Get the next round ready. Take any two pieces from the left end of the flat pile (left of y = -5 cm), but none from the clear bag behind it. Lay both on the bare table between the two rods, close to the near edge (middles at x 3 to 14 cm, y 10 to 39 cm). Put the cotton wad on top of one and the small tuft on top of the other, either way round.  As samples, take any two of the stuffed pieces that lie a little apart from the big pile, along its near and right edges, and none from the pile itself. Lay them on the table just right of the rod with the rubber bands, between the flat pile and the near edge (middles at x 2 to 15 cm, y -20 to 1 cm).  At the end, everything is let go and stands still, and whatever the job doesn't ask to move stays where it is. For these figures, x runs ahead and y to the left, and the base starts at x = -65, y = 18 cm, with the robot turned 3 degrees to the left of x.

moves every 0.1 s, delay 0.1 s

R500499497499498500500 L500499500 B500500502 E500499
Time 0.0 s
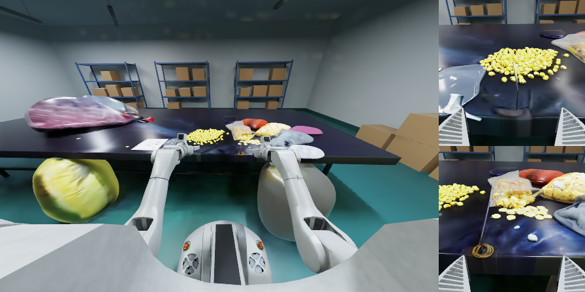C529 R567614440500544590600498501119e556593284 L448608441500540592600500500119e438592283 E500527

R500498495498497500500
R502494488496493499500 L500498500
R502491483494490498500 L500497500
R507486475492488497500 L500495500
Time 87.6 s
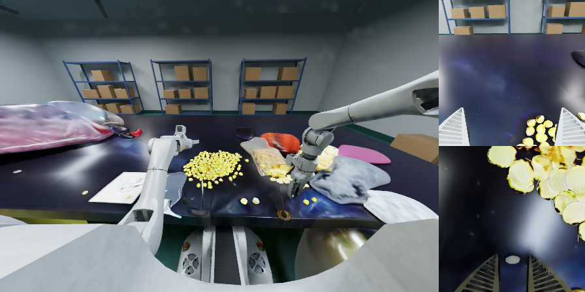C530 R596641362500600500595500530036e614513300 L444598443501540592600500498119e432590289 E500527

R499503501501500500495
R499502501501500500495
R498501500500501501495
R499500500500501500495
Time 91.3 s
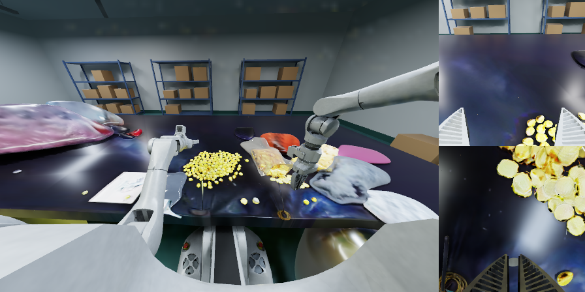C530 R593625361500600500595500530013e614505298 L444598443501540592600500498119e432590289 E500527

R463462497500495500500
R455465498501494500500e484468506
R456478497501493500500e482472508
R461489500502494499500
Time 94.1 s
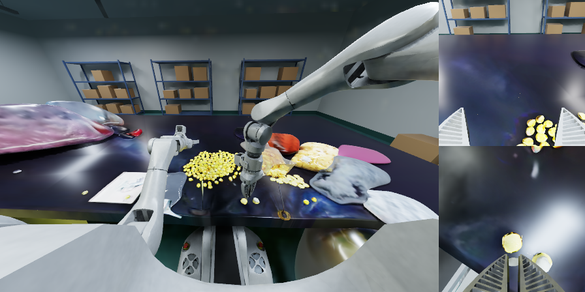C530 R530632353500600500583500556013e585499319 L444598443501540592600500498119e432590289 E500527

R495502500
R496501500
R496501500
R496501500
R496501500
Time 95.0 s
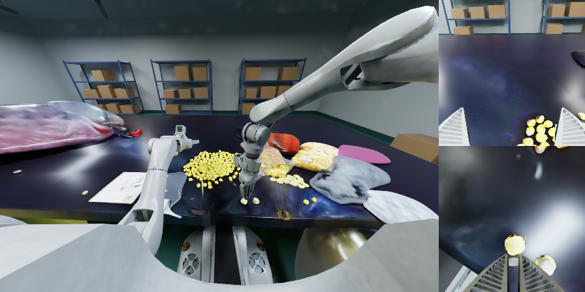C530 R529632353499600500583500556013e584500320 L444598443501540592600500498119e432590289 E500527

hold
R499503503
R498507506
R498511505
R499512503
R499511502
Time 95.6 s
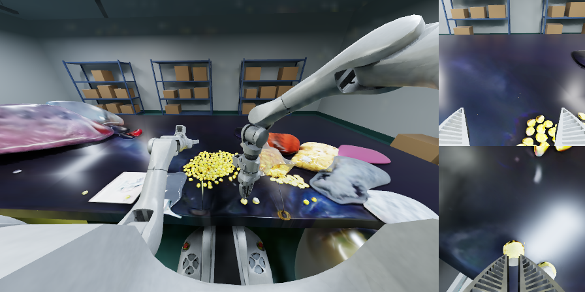C530 R529636355499600500583500556013e583502321 L444598443501540592600500498119e432590289 E500527

R499509502
R499506501
R500506500
R500507500
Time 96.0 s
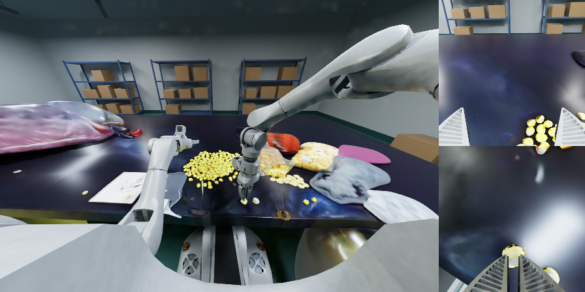C530 R528638355499600500583500556013e582505321 L444598443501540592600500498119e432590289 E500527

R500506500
R501505500
R501505500
R501504500500499500522
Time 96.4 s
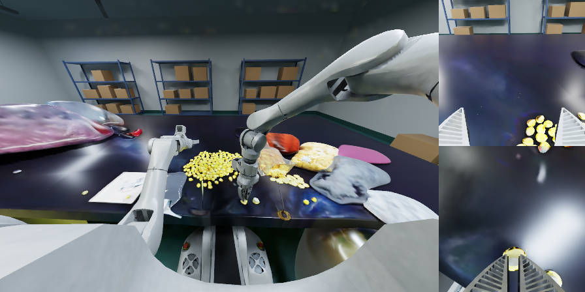C530 R528640355499600500583500556013e582506322 L444598443501540592600500498119e432590289 E500527

R502502500500499500522
R502501500500500500513
hold
hold
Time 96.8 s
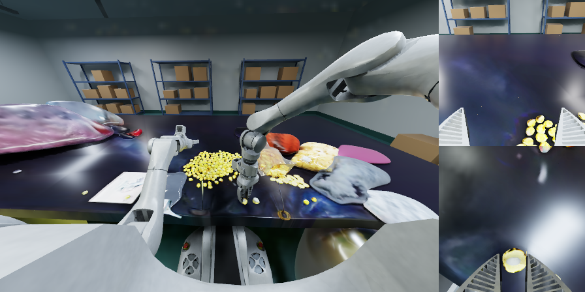C530 R528640355499600501583500556032e582506322 L444598443501540592600500498119e432590289 E500527

R502501499
hold
hold
hold
hold
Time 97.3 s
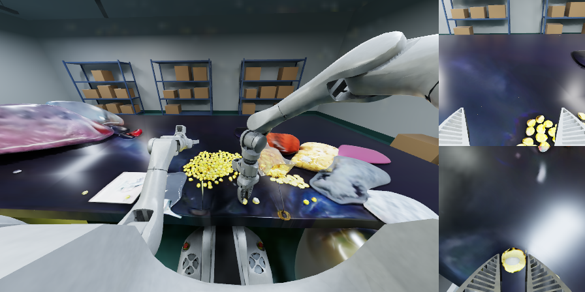C530 R528641355499600501583500556032e582506322 L444598443501540592600500498119e432590289 E500527

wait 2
R500494500
R500488500
R500475500
R500465501
R499454503500499500540
R499448503501499500540
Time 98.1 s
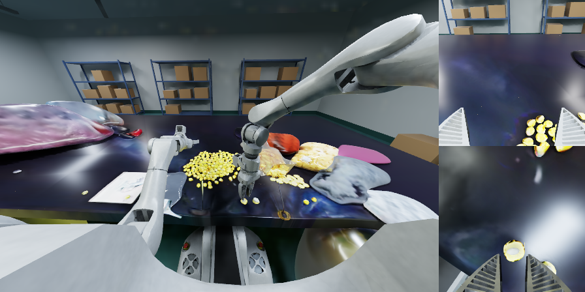C530 R529629354499600499583501556049e583499319 L444598443501540592600500498119e432590289 E500527

R499450503501500500540
R499455503501500500540e503481491
R499468503501500499540e502488494
R500479503501500500526
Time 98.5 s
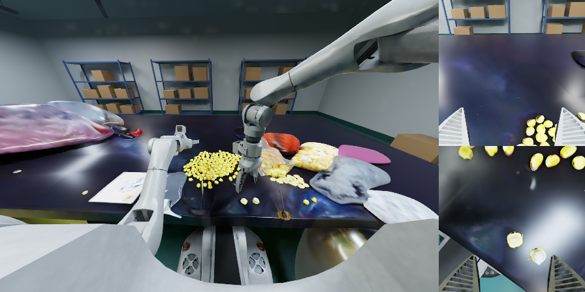C530 R528614355500600500583501556109e584492316 L444598443501540592600500498119e432590289 E500527

R500488503500500500511
R499493502
R498496501
R497497500
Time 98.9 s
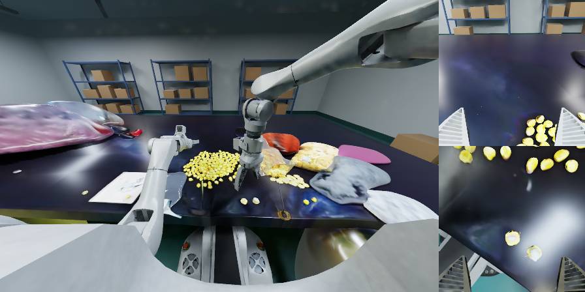C530 R529611355500600500583500556119e584491316 L444598443501540592600500498119e432590289 E500527

R498497500
R498497500
R498498500
R499498501
hold
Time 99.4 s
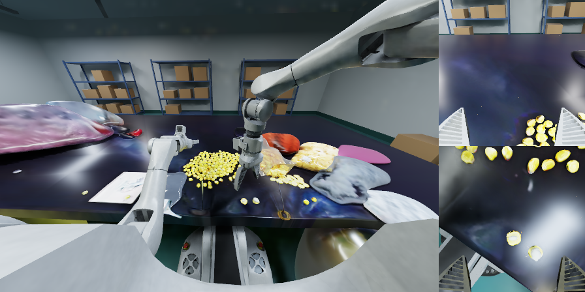C530 R528611355500600500583501556119e584490316 L444598443501540592600500498119e432590289 E500527

hold
hold
hold
hold
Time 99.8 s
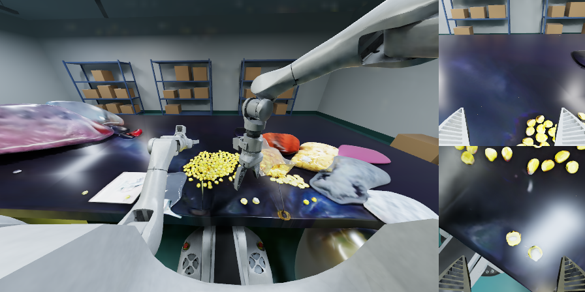C530 R528611355500600500583501556119e584490316 L444598443501540592600500498119e432590289 E500527

hold
hold
hold
hold
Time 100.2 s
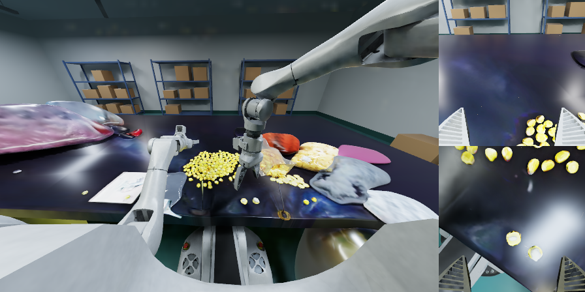C530 R528611355500600500583501556119e584490316 L444598443501540592600500498119e432590289 E500527

hold
hold
hold
hold
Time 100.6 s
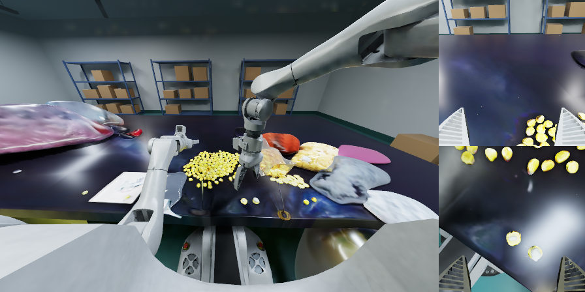C530 R528611355500600500583501556119e584490316 L444598443501540592600500498119e432590289 E500527

done
